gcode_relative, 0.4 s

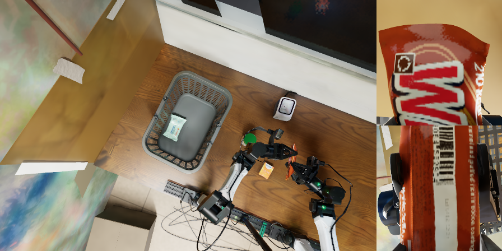R 323 -23 332, 32 95 -3, -12 0 -99, 39. L 371 -15 326, 27 -96 1, 3 2 100, 38. Camera 180 396 1390, 13 5 -99, 37 -93 0

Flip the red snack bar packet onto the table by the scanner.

T1 G91 G1 X0.7 Y-0.2 Z0.4 A0.0 B-0.1 C-0.1 S36.0
T2 G91 G1 X0.0 Y0.0 Z0.0 A-0.1 B-0.1 C0.1 S62.9
